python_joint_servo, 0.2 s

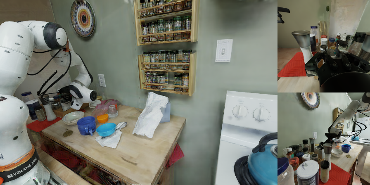R joints 9 32 17 -122 100 116 24, 447 456 126, -8 98 -19, 100 8 -1, 42. Camera -80 -617 512, 78 53 -35, 53 -84 -9
arm.servo_j([0.160, 0.563, 0.302, -2.136, 1.741, 2.027, 0.412])
arm.gripper.move(0.042)

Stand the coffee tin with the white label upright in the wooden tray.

arm.servo_j([0.164, 0.603, 0.299, -2.114, 1.743, 2.024, 0.370])
arm.gripper.move(0.001)
